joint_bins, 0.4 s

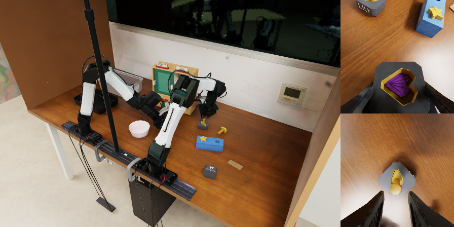R joints -6 128 105 -63 -13 -62, 456 -260 79, 11 22 -97, 84 -54 -3, 36. L joints -51 107 54 9 5 -10, 271 -129 69, 35 -63 -70, -74 -64 21, 60. Camera -598 -742 901, 67 47 -57, 57 -82 -1

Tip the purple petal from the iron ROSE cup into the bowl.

128 128 128 128 128 128 100 134 95 120 82 130 93 53
